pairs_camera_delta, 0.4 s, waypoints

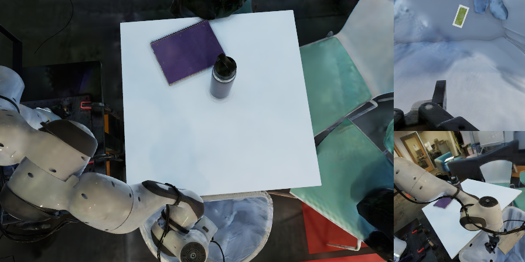R -13 392 1085, 0 19 98, -100 4 -1, 79. Camera 1116, 0 -19 -98

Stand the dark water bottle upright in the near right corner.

position x=-1 y=-22 z=-78 rotation rx=+0.1 ry=-0.3 rz=-0.3 grip=-1
